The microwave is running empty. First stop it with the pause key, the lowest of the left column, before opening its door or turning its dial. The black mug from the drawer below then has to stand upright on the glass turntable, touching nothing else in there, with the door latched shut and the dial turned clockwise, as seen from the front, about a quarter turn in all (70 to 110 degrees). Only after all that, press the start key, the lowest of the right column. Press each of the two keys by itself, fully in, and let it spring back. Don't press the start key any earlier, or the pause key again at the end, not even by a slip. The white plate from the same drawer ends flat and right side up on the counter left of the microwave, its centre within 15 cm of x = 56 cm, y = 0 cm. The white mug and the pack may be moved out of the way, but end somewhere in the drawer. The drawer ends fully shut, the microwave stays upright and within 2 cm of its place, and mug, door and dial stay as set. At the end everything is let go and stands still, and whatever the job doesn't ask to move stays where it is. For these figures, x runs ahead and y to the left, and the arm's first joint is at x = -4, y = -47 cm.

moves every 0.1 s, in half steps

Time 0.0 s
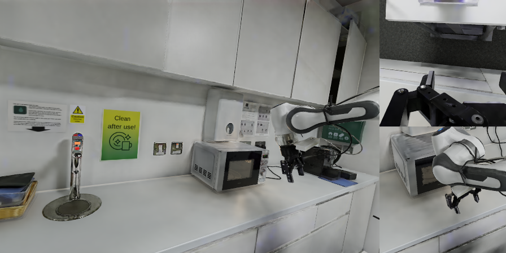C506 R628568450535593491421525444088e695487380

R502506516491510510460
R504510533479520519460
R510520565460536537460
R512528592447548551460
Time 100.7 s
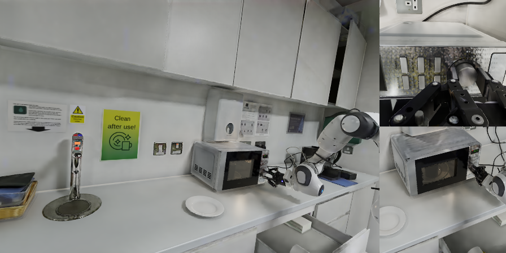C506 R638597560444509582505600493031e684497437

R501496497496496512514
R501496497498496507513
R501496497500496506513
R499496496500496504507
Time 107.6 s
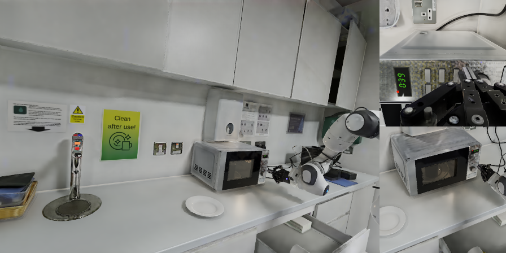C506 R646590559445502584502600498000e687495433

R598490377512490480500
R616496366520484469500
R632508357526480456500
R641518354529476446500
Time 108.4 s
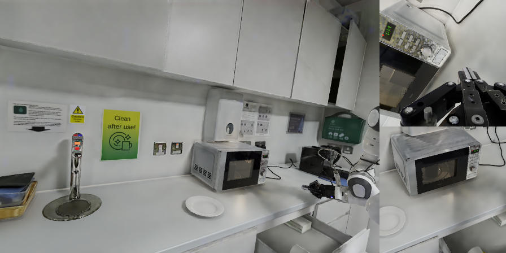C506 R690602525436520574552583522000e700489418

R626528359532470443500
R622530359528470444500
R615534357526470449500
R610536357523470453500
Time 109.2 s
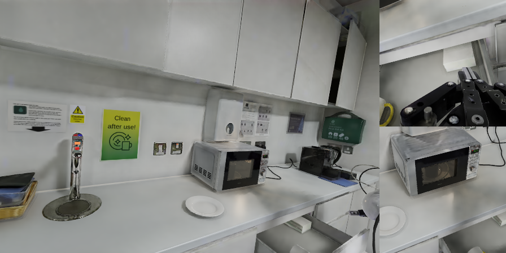C506 R732617485439546564579533552000e711489411

R605560372512472459500
R600560380509472462500
R576574413507474467500
R554588441506476470500
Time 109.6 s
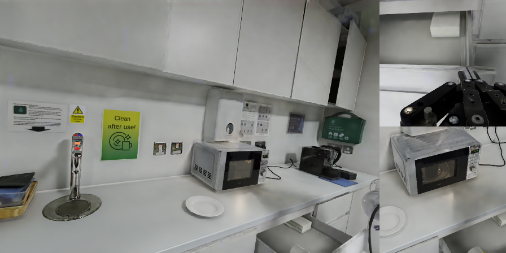C506 R749626470445556562579510561000e717491414

R523598476504478477500
R503602501502482482500
R486580520501486491500
R478558528500490496500
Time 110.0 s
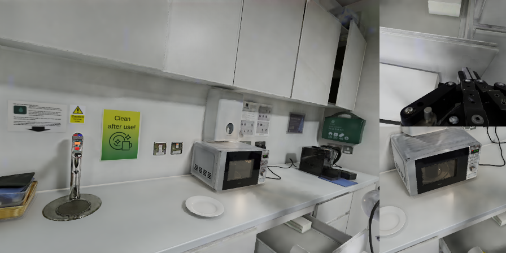C506 R752638470448562558574500567000e722496424

R472532534500494500500
R468516538
R460506547
R452502555
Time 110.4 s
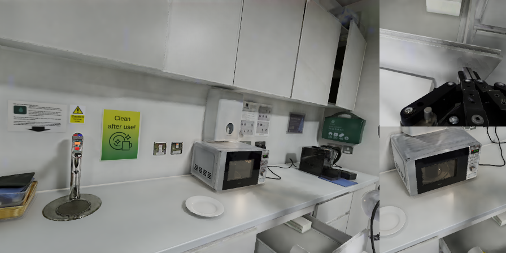C506 R750641476448563558573498568000e722498429

R436500578
R418498604500500506500
R396494632499500509500
R383492648500498511500
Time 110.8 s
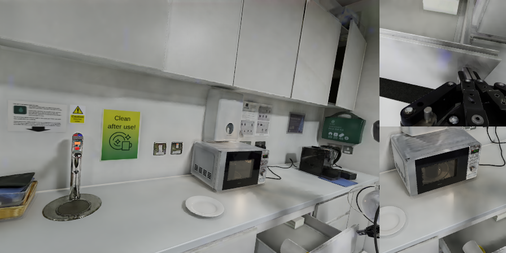C506 R743643489449564558573496568000e718498432

R380490651498498511500
R381490648498498511500
R387492642498500511500
R396494636497500510500
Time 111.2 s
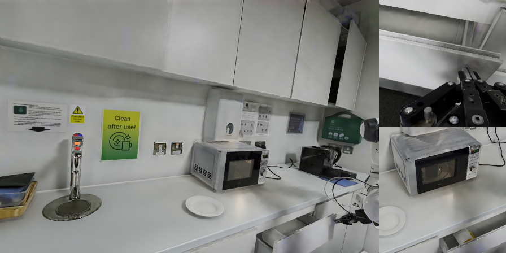C506 R728641511449563558573497568000e711499438

R411498615497500510500
R424500598497500510500
R445502568497500510500
R462504547497502510500
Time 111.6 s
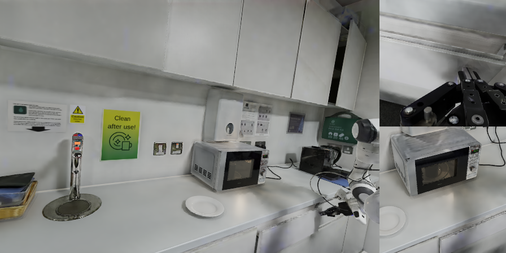C506 R719641525447563558572497569000e707501442

R475506529497502508500
R481506522497504508500
R480506521496504506500
R477504524496502506500
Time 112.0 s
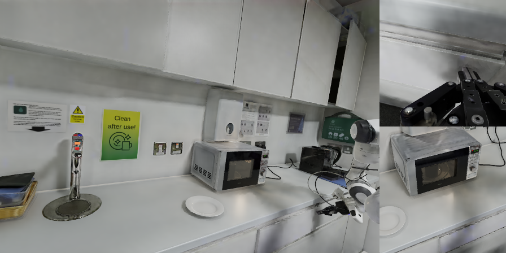C506 R717641528447562558572497569000e706502443

R474504527497502508500
R471504530497502508500
R469504531498502507500
R471504530498502507500
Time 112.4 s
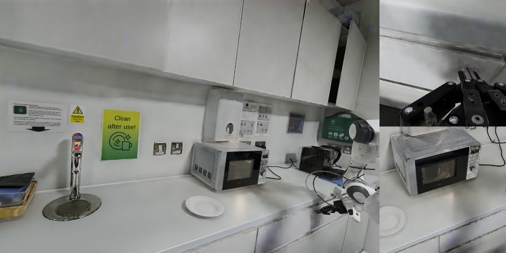C506 R716641530448563558573497569000e706502444

R472502528498502507500
R472500528498500507500
R486496503498500507500
R500492478499500509500
R514486454499500509500
